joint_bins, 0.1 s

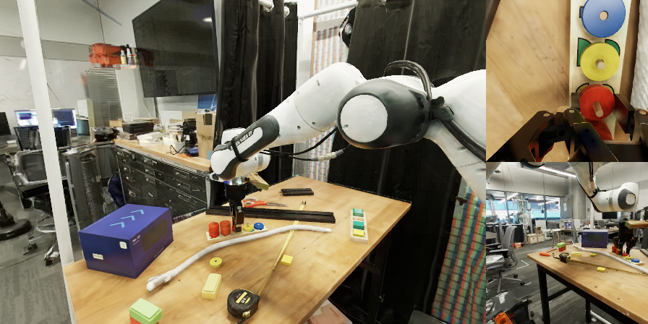R joints 3 38 -7 -86 6 123 -67, 711 -31 32, 0 0 -100, -87 48 0, 35. Camera 125 469 470, 71 -66 -25, -68 -73 -3

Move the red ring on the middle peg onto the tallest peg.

128 127 128 129 128 126 128 66
